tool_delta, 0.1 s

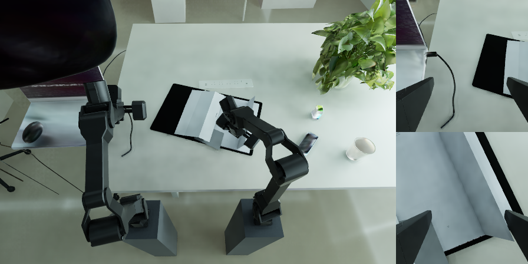R 165 811 523, 20 92 34, 75 7 -65, 85. L -272 600 506, -2 64 77, 100 1 2, 86. Camera 876, -1 83 55, 100 1 0

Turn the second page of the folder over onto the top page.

R497502500509500493501 L500500500
